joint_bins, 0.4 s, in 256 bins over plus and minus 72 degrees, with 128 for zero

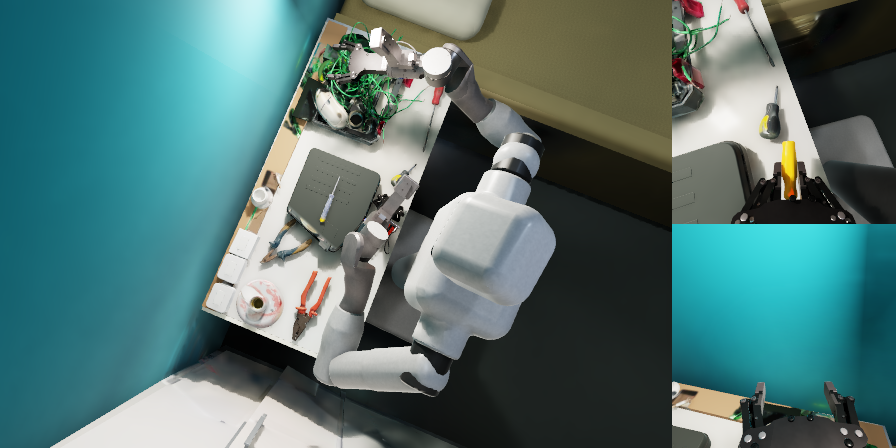R joints -14 30 29 -125 26 41 25, 470 -342 252, 93 25 -28, 26 -96 3, 70. L joints -32 23 71 -122 1 61 -50, 182 -122 70, -13 -60 -79, -97 22 -1, 18. Camera 233 152 1397, 5 -11 -99, -90 -43 0

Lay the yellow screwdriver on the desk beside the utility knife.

128 128 128 128 128 128 128 253 134 129 131 138 131 114 133 0
